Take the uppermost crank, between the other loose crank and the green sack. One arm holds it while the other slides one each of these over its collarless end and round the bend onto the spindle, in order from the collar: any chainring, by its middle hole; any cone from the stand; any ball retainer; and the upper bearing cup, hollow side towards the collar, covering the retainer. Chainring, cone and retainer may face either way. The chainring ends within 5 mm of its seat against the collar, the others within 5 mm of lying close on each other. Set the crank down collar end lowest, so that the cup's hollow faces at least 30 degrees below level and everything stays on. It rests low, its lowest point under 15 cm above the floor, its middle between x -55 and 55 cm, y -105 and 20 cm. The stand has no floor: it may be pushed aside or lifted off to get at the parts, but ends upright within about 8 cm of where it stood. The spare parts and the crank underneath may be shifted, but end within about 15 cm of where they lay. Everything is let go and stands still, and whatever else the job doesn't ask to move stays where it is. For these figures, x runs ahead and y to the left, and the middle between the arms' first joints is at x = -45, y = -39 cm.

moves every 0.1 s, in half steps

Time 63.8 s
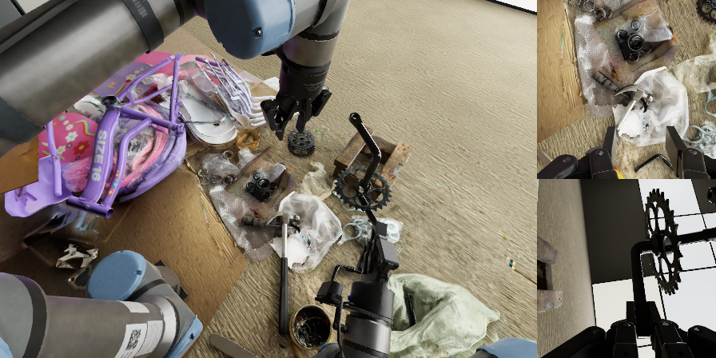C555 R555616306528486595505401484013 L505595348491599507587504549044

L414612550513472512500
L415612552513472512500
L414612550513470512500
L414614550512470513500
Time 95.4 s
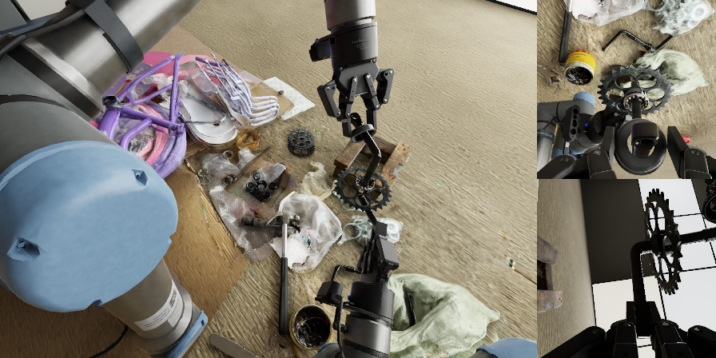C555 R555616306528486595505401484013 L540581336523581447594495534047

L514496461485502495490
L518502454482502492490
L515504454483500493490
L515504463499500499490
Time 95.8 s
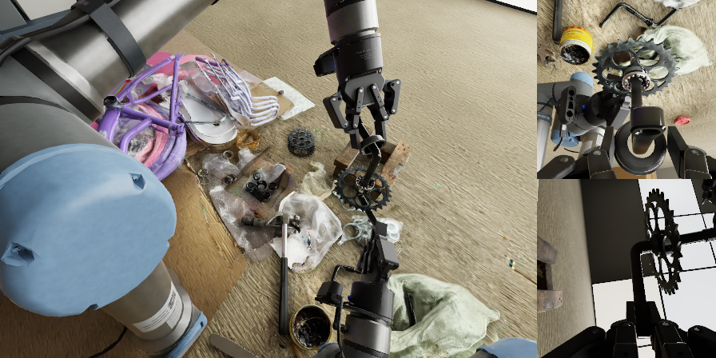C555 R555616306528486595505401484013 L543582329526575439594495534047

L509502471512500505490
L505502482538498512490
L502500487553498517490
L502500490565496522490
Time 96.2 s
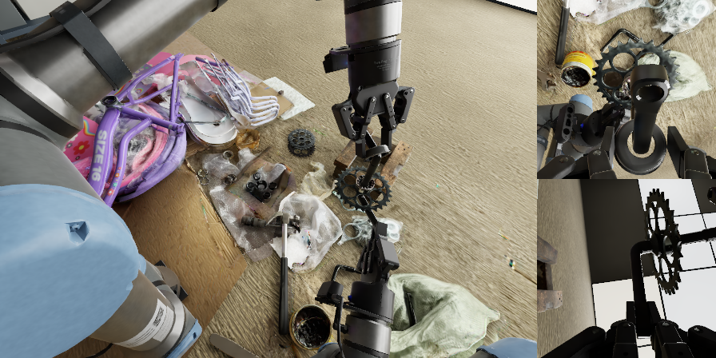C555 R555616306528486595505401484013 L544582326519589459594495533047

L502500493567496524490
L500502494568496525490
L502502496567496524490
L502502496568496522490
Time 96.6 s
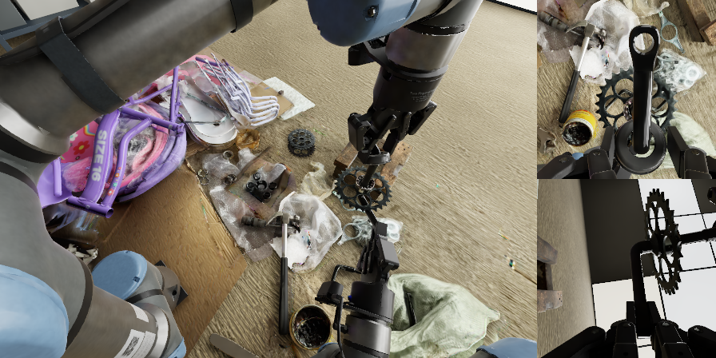C555 R555616306528486595505401484013 L544583325505600501594495534047

L500502497568496522490
L500502497569496524490
L500504500568496525490
L503510500561498520490
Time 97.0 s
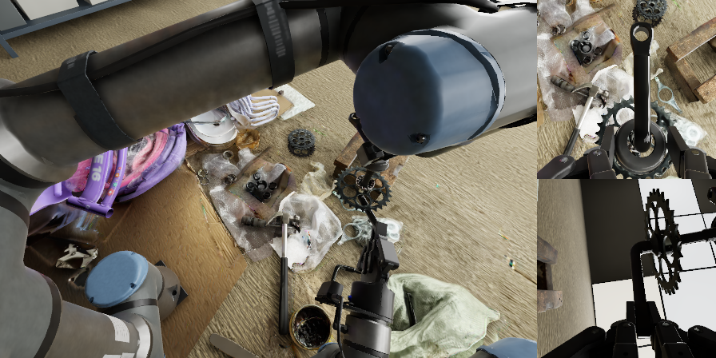C555 R555616306528486595505401484013 L544584325489590543594495534047

L501512501551498519490
L503524500531498510490
L501532499515498505490
L503546500
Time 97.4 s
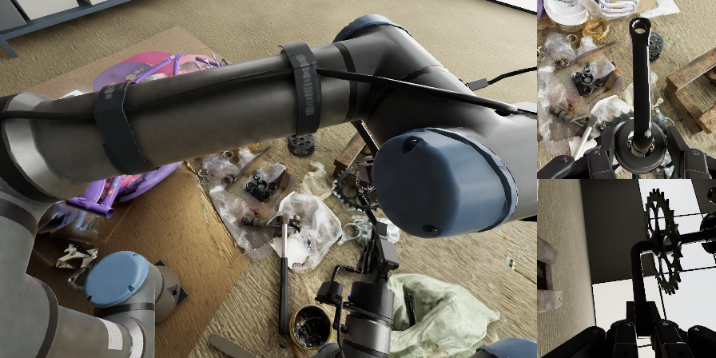C555 R555616306528486595505401484013 L545589325483579559594495534047

L504550499
L504550499
L503548497
L501538499
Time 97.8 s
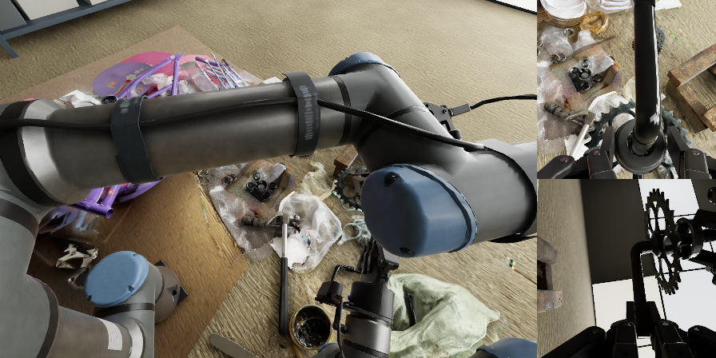C555 R555616306528486595505401484013 L545598324483579559594495534047

L503528500
L503516500
L503510500
hold
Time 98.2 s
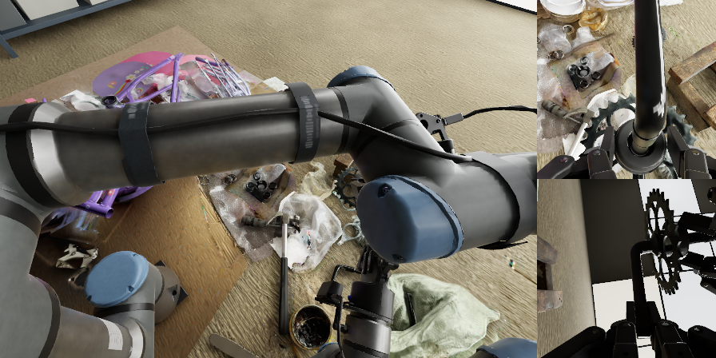C555 R555616306528486595505401484013 L546601324483579559594495534047

hold
L500500500500500500514
L500500500500500500507
L500500500500500500507
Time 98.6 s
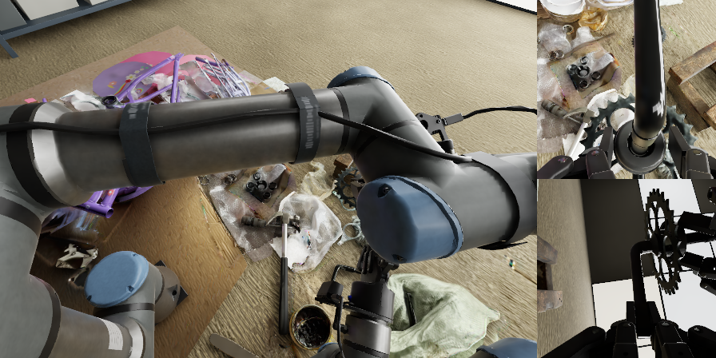C555 R555616306528486595505401484013 L546601324483579559594495534052

L500500500500500500505
hold
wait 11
L499496499
L499492499
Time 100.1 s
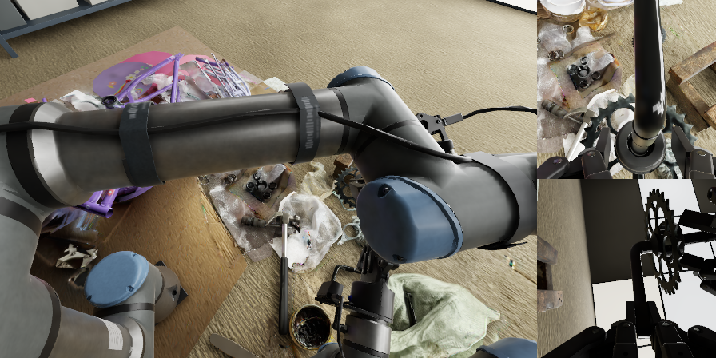C555 R555616306528486595505401484013 L546601324483579559594495534054

L500484497
L502478496
L502480496
L500486497
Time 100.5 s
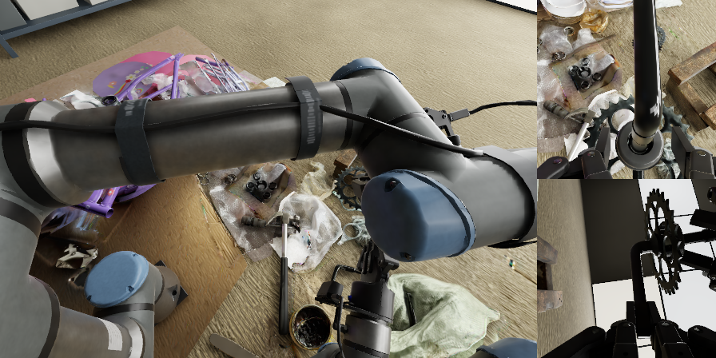C555 R555616306528486595505401484013 L546598324483579559594495534054

L499492499
L500494500
L500496500500500500460
L500496500500500500460
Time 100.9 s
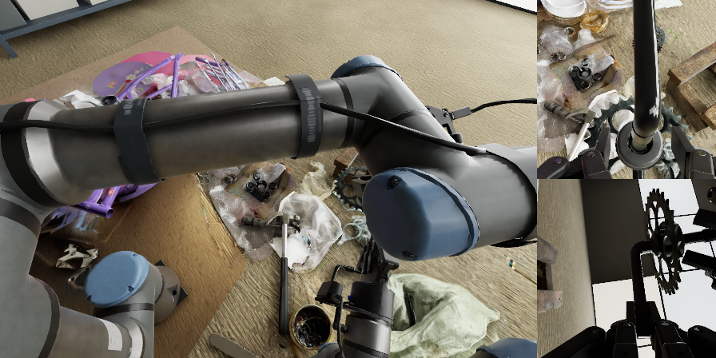C555 R555616306528486595505401484013 L546598324483579559594495534046

L500498500500500500460
L500498500500500500461
L500498500500500500476
L500498500500500500484
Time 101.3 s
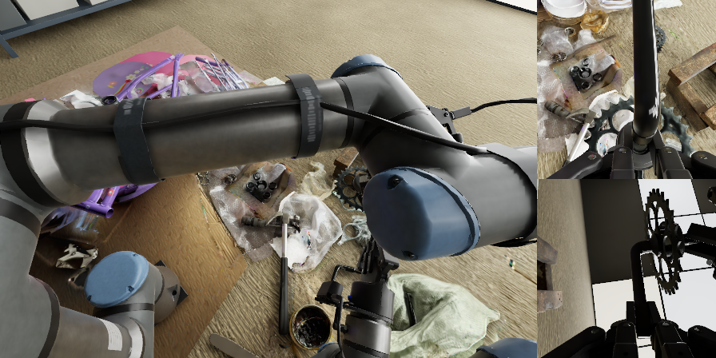C555 R555616306528486595505401484013 L546598324483579559594495534016

L500498500501500499484
L500500500501500499484
hold
hold
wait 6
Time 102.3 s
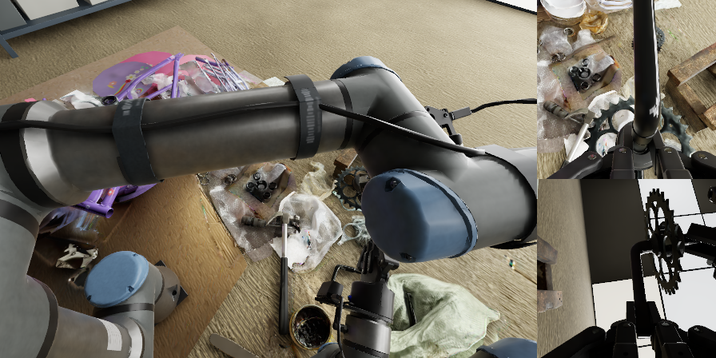C555 R555616306528486595505401484013 L546598324483579559594495534016

R500500500499500499518
R500500500499500499518
R500500500500500500518
R500500500500500500508
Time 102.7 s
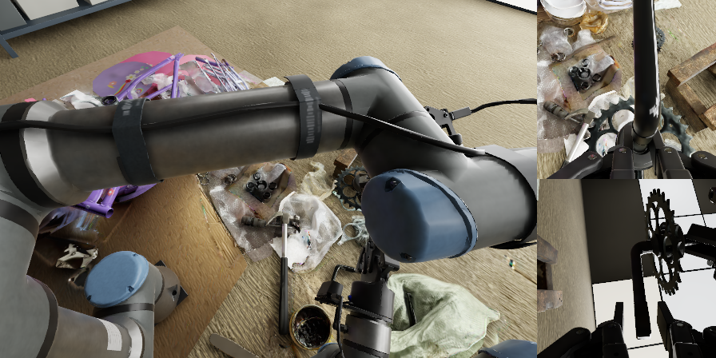C555 R555616306528486595505401484031 L546598324483579559594495534016

hold
hold
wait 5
R507502496
R512502492
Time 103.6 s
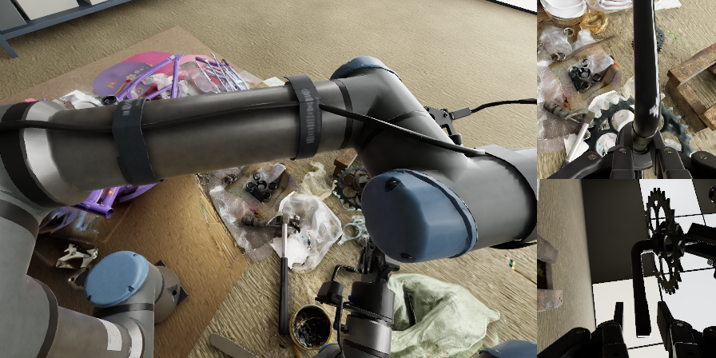C555 R556616306528486595505401485031 L546598324483579559594495534016

R528504483
R538504477
R563502463500506500500
R576498453500508500500
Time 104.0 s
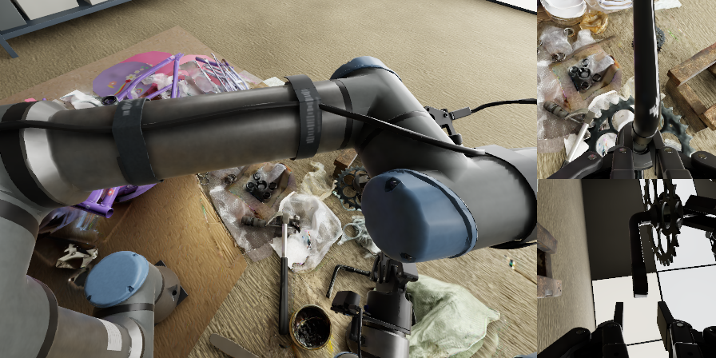C555 R564616301530487594504401485031 L546598324483579559594495534016

R595488442501516501500
R603480435501518501500
R610472431501522501500 L489504499497500500490
R613472429500524500500 L479510500
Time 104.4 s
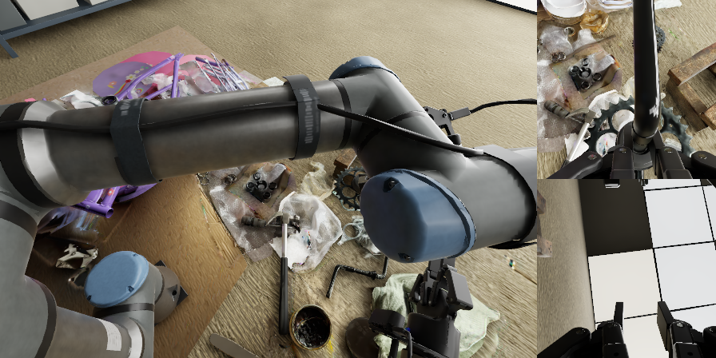C555 R583613289541486590503401484031 L545598323483579559594495534016

R600474438500522500500 L451522499492502500490
R585478445500520500500 L432532499489502497490
R559484464500512500500 L401546497483502496490
R541490474500508500500 L388554498482500495490
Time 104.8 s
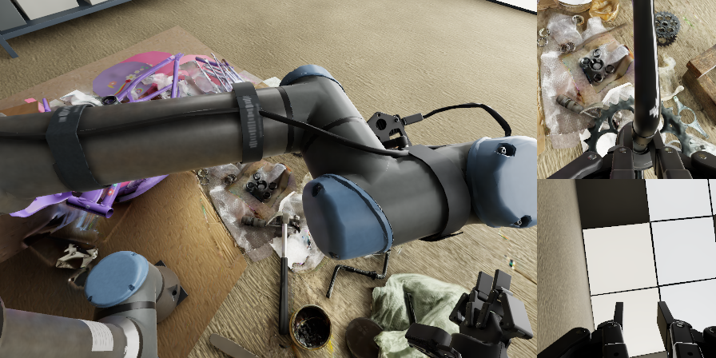C555 R598609280551486585501401484031 L531605323485584553594496533016

R518496490 L376558496480500496490
R506498497 L376558496481500493490
L374558497482502495490
L374560497479502495490
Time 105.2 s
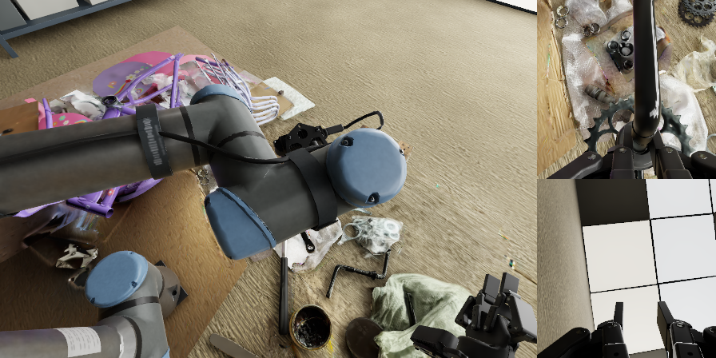C555 R599609279552486584501401484031 L507616322488590542594497533016

L374560497480502496490
L374560494479500495490
L374558494482502495490
L376558496479502495490
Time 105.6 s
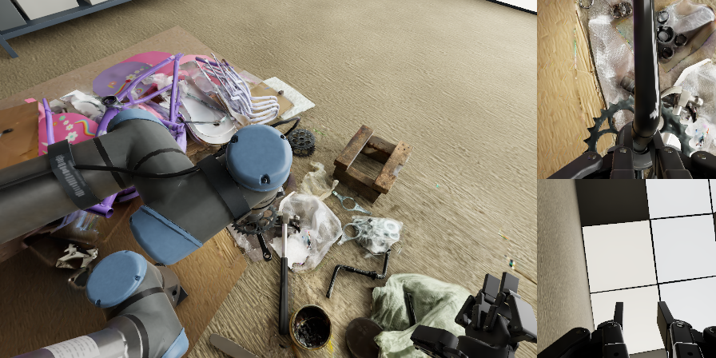C555 R599609279552486584501401484031 L484626321492595530595498533016

L374560497480502496490
L374560497479500495490
L383564495482500495490
L393566497483500496490
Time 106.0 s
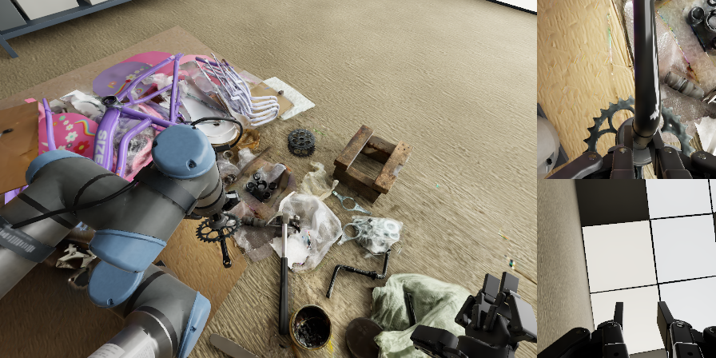C555 R599609279552486584501401484031 L462638320495598518595499532016

L419576497487502498490
L438584499490500498490
L469596498495500497490
L484600501
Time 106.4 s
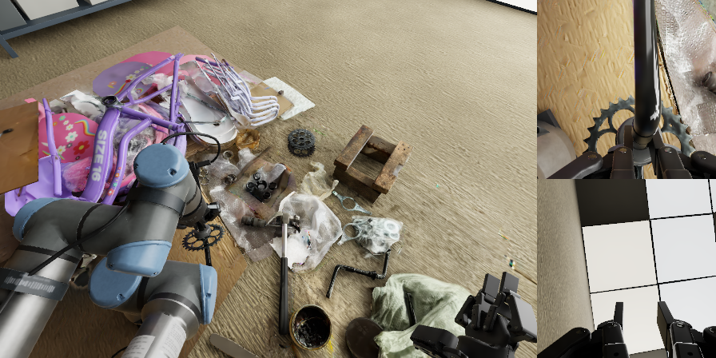C555 R599609279552486584501401484031 L451654320496599512595500532015

L497590500
L499578501
L500554500
L500538500
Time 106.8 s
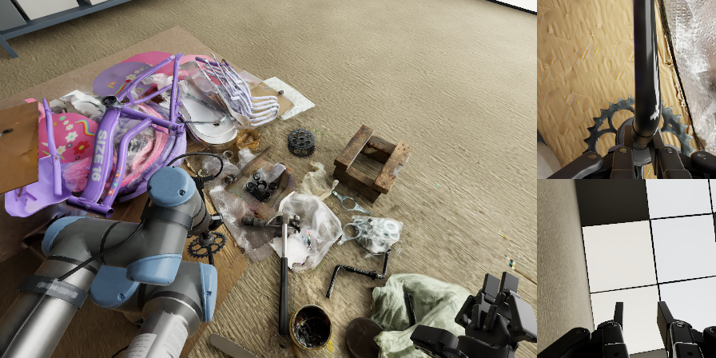C555 R599609279552486584501401484031 L451667320496599512595499532015

L500516500
L500508500
hold
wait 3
L501504501
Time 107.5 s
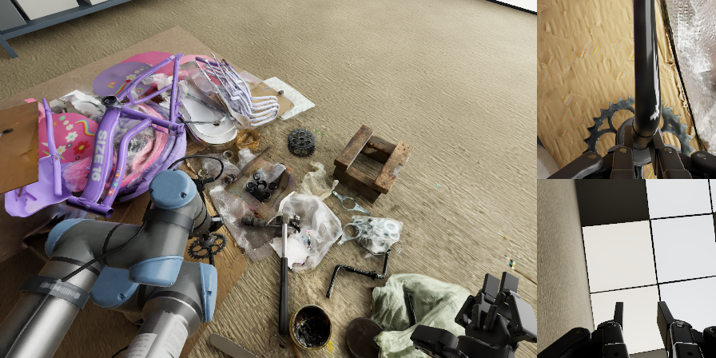C555 R599609279552486584501401484031 L451668320497599512595499532015

L501508501
L500516500
L500520497
L500522500
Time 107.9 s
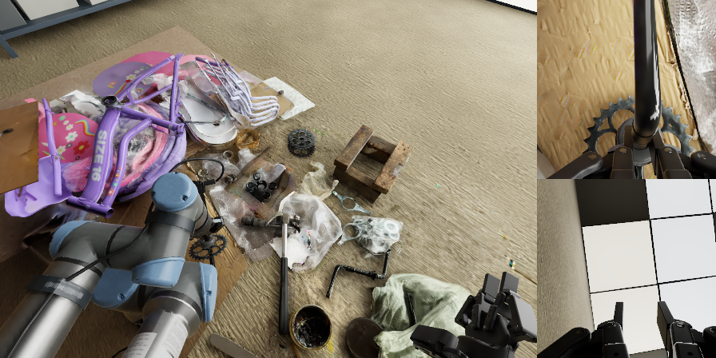C555 R599609279552486584501401484031 L451671320497599512595499532015

L500520500
L500516500
L500514500
L500508500
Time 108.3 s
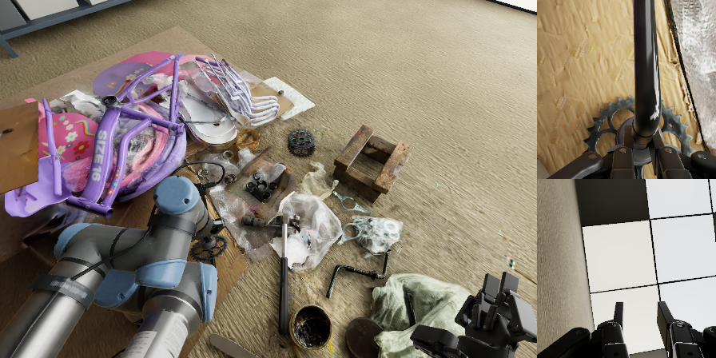C555 R599609279552486584501401484031 L451674320497599512595499532015

L500506500
hold
hold
L500502500499502501524
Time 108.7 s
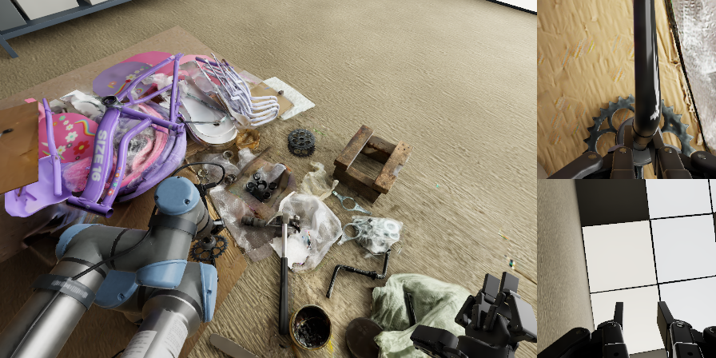C555 R599609279552486584501401484031 L451674320497599512595499532015

L500502500499502501524
L500500500500500500524
L500498500500500500517
L500500500500500500505
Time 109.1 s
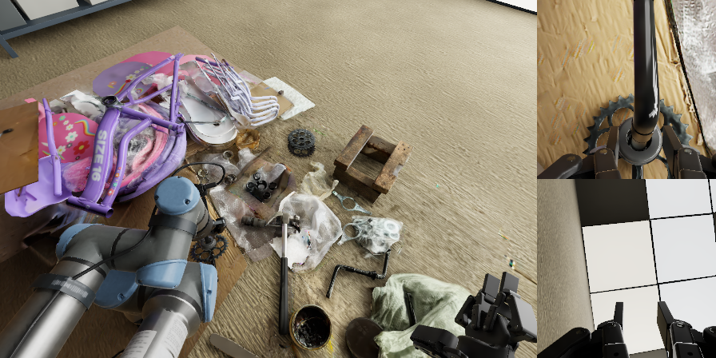C555 R599609279552486584501401484031 L451674320496599512595500532039

hold
hold
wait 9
L500490500
L500482500
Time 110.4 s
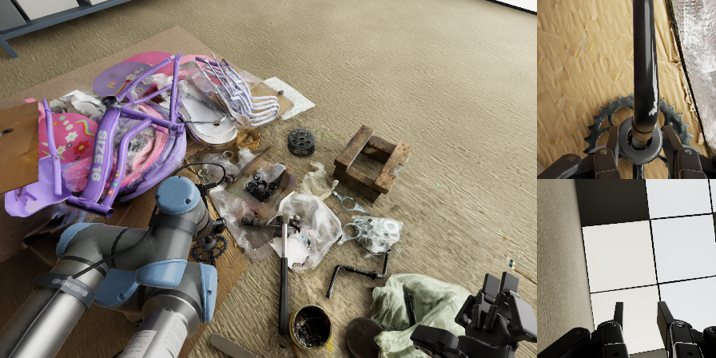C555 R599609279552486584501401484031 L451674320496599512595500532039

L500460500
L500448500
L504426504
L508418506
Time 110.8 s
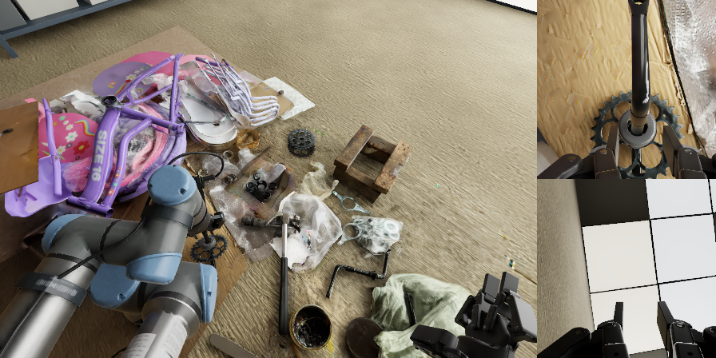C555 R599609279552486584501401484031 L451664320496599512595500532040

L527420519
L542432529
L571448549
L587456562
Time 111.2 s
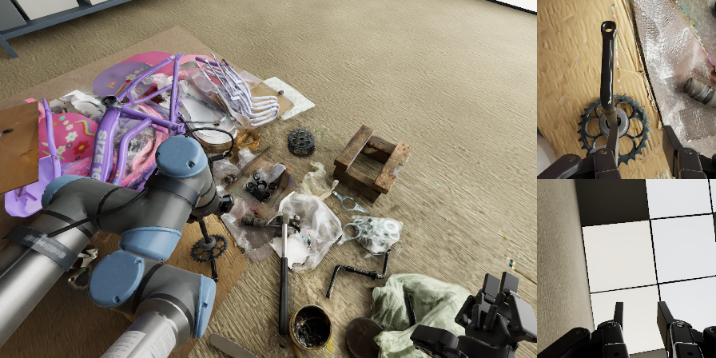C555 R599609279552486584501401484031 L460652326496599512595500532040

L605468573
L609472577
L614480580500508500532
L617486580497514500532
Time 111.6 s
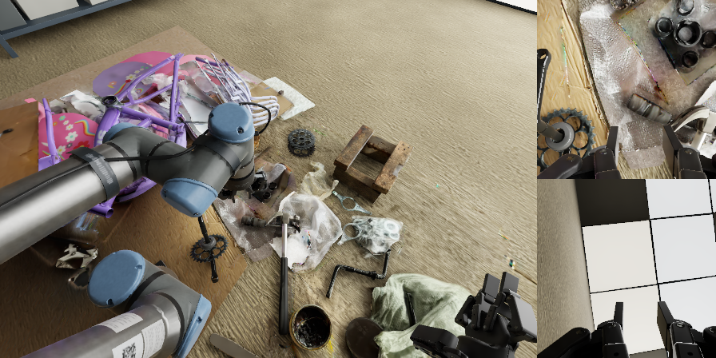C555 R599609279552486584501401484031 L481647341497599512596500529046

L620496583497522500532
L624502585496526501520
L627506588496532501508
L630508588496536501500
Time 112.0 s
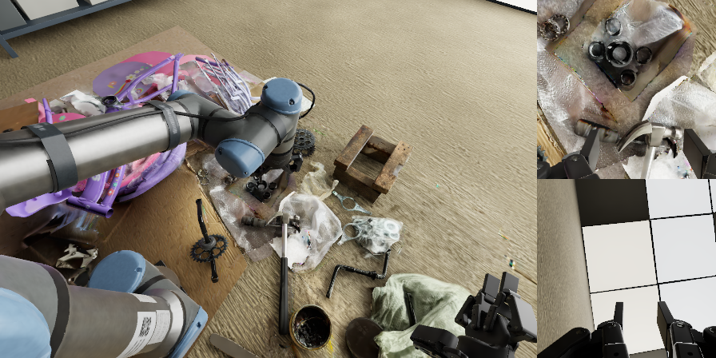C555 R599609279552486584501401484031 L503647356498599510599501512072

L627510588494536500500
L628512587494536500500
L627512588493536501500
L628512587494538503500
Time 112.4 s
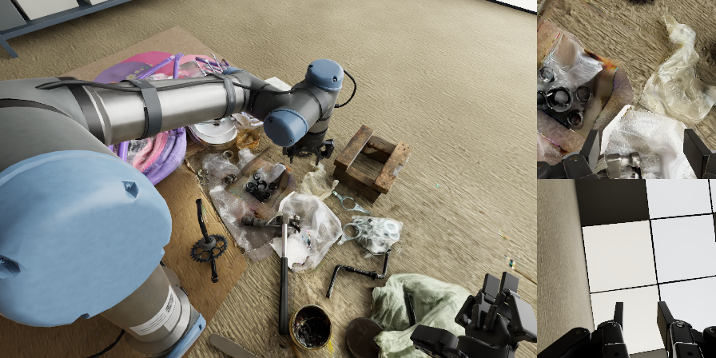C555 R599609279552486584501401484031 L527648373500600507599501489072

L628512587496538501500
L628512587496536501500
L627514585494536500500
L625514586493536501500
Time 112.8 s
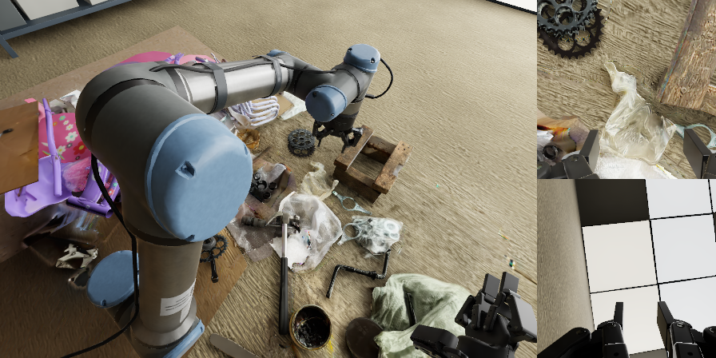C555 R599609279552486584501401484031 L550650389500600504594501466072

L625514586493536501500
L625514586496536501500
L609512571496532501500
L593512562496526501500
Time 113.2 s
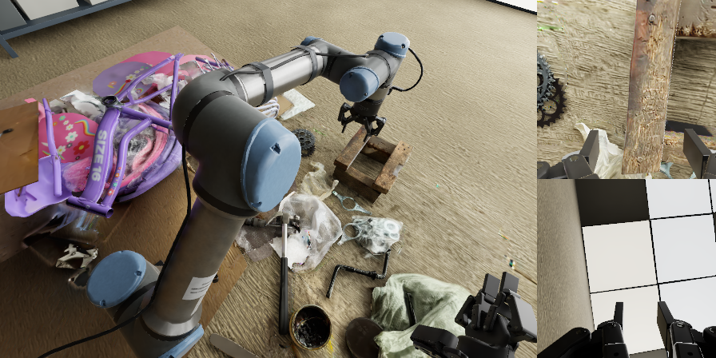C555 R599609279552486584501401484031 L571652404500600501584500446072

L563508540496518501500
L545508529499512501500
L519506510500506500500
L510504505
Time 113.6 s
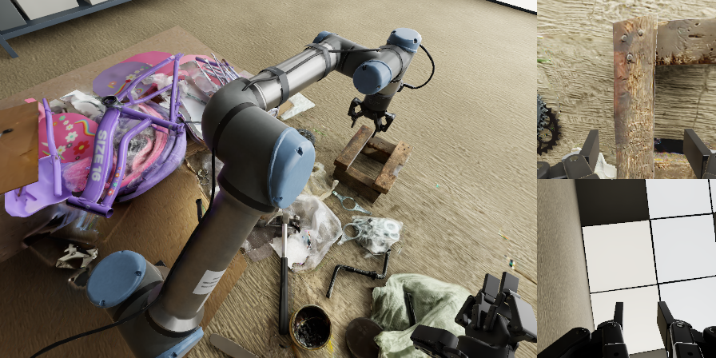C555 R599609279552486584501401484031 L579653409500600500580500441072

hold
hold
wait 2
L500510500
L500522500
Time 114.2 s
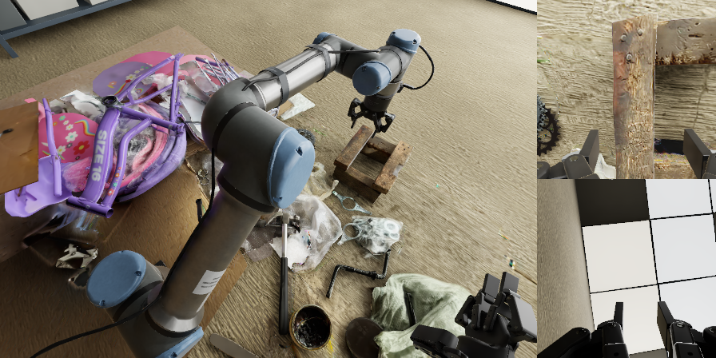C555 R599609279552486584501401484031 L579654409500600500580500441072

L497550500
L497570500
L497584500
L496584501
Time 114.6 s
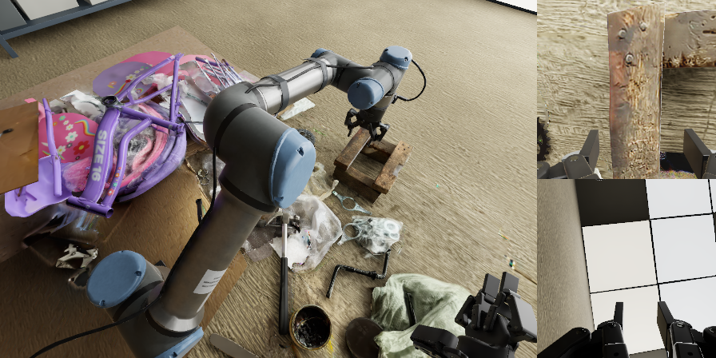C555 R599609279552486584501401484031 L579665409500600500580500440072

L496568501
L496554501
L499530501
L499520501
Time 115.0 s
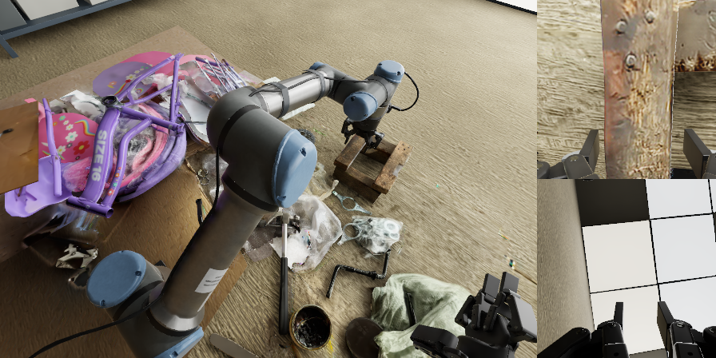C555 R599609279552486584501401484031 L578673409500600500580500440072

L499508501
L499506501
L499504501499498501460
L499504501499498501460
